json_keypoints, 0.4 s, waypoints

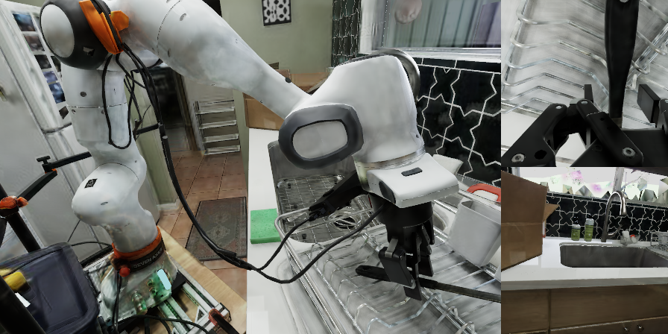R 234 -595 328, 0 -33 -94, 100 -3 1, 50. Camera -113 -626 683, 60 67 -44, 70 -70 -11
{"arm": {"points": [234.6, -555.2, 441.1, 199.6, -593.4, 327.4, 269.1, -595.8, 328.0]}}

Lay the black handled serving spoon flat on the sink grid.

{"arm": {"points": [237.7, -565.2, 439.1, 221.4, -605.3, 326.2, 251.5, -606.3, 326.2]}}
